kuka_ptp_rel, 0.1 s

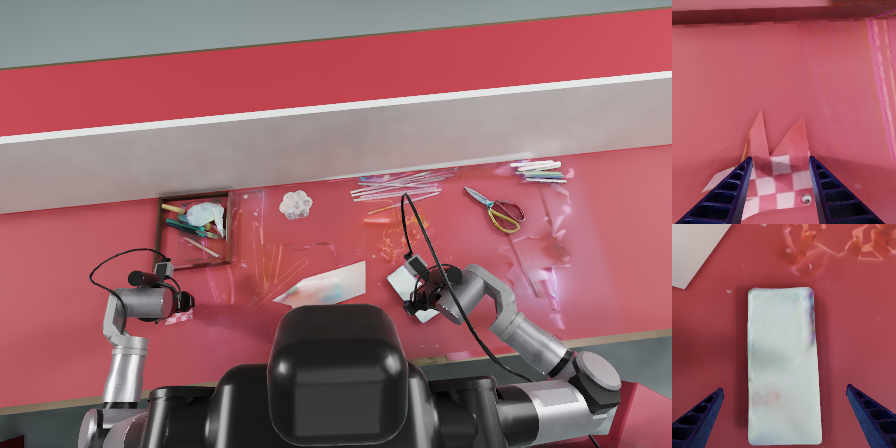R joints -11 -64 28 -123 -49 66 -79, 299 -258 75, 28 20 -94, 57 -82 0, 98. L joints 0 41 4 -98 39 78 84, 303 418 13, 23 2 -97, 7 -100 0, 48. Camera 45 -28 1230, 37 -1 -93, -4 -100 -1

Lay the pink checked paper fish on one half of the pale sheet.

R: GRIP(98.3)
L: PTP_REL {A1 0.31, A2 0.90, A3 0.69, A4 -3.03, A5 1.05, A6 2.74, A7 -0.70}
L: GRIP(37.0)
